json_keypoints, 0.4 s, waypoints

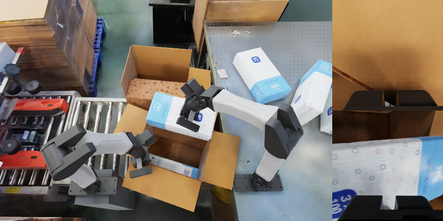R 344 -63 421, 24 30 -92, 30 88 36, 0. L 164 148 278, -2 -16 -99, -18 97 -16, 0. Camera -122 46 1212, 48 -1 -88, -2 -100 0
{"right": {"points": [314.6, -98.5, 531.7, 340.7, -71.4, 417.4, 346.7, -53.7, 424.7]}, "left": {"points": [167.1, 167.4, 396.2, 162.5, 157.4, 276.3, 166.1, 138.0, 279.4]}}

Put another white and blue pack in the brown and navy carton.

{"right": {"points": [293.6, -97.5, 516.4, 314.3, -76.4, 399.6, 321.1, -58.6, 405.8]}, "left": {"points": [165.1, 176.8, 376.7, 158.4, 170.9, 256.6, 162.4, 151.5, 259.0]}}
